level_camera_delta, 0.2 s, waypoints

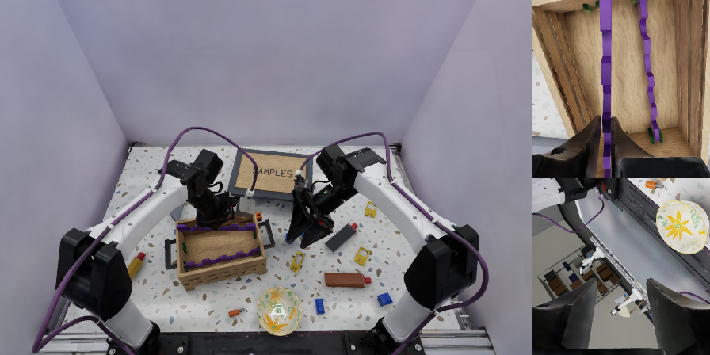R 83 626 310, -72 62 -31, 63 77 7, 52. L -126 722 400, 38 92 4, 2 4 -100, 8. Camera 871, 2 78 62, 100 -2 0

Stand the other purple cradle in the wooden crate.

R500500500500500500501 L505520508502497497492
